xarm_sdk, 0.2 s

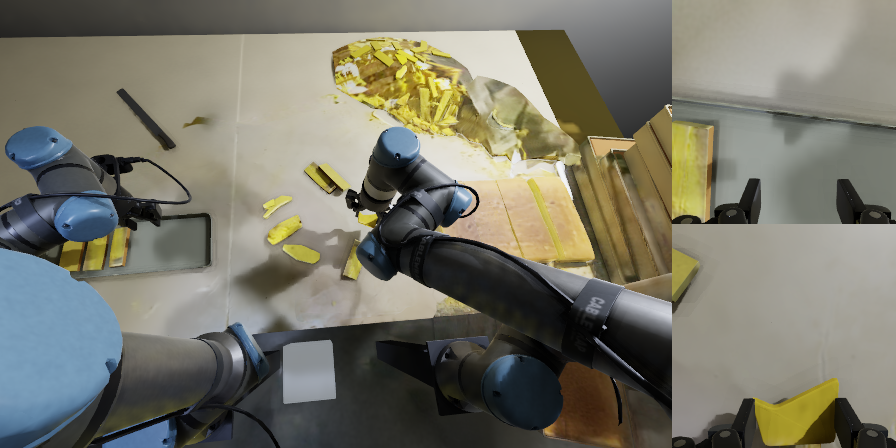R 412 -121 70, 0 0 -100, -41 -91 0, 55. L 426 469 75, -2 3 -100, 14 -99 -3, 53. Camera 130 20 765, 36 -7 -93, -8 -100 4
right.set_servo_cartesian([411.5, -121.0, 70.2, 180.0, -0.2, -24.2])
right.set_gripper_position(537)
left.set_servo_cartesian([425.9, 468.8, 75.4, -178.2, 1.0, 8.4])
left.set_gripper_position(518)

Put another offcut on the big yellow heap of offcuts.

right.set_servo_cartesian([470.0, -146.4, 108.6, 181.1, -2.0, -24.1])
right.set_gripper_position(155)
left.set_servo_cartesian([444.0, 401.7, 74.4, -177.0, 1.7, 12.5])
left.set_gripper_position(512)
